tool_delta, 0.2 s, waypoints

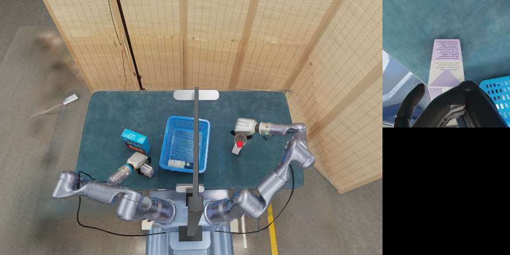R 285 1103 555, -6 95 -31, -96 3 29, 55, tips -36 86 118, -50 132 130, -45 78 79, -57 79 65, -69 78 49. L -237 1297 440, 43 87 -25, 47 1 88, 63, tips 18 84 127, 34 137 138, 36 77 86, 48 79 70, 62 79 57. Camera 1372, 2 88 48, 100 -2 0

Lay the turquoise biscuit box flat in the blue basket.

R500500500500500500454t500500500i500500500 L500498493501500499507t500501499i500500500
